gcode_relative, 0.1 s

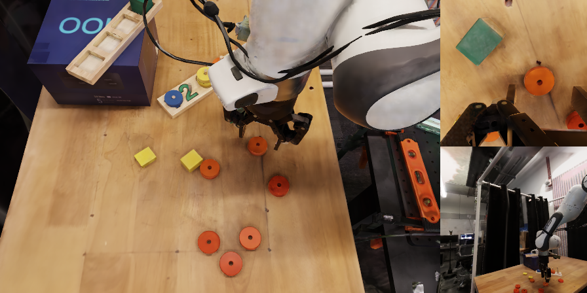R 483 45 40, 0 0 -100, -96 28 0, 59. Camera 530 328 552, 4 -45 -89, -100 -9 0

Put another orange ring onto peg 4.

G91 G1 X0.2 Y-0.4 Z-0.3 A0.0 B0.0 C0.0 S59.5
